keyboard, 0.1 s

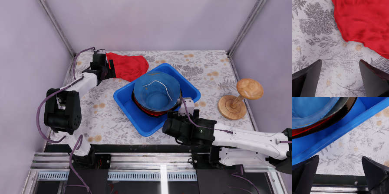R 147 703 283, 1 63 78, 100 -4 2, 80. L -248 742 601, -7 65 75, 99 -4 13, 71. Camera 859, -2 86 51, 100 2 0

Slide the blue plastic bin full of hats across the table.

R> a22 r1 s12 k2 e1 L> f7 w19 k2 q2 l3 x1
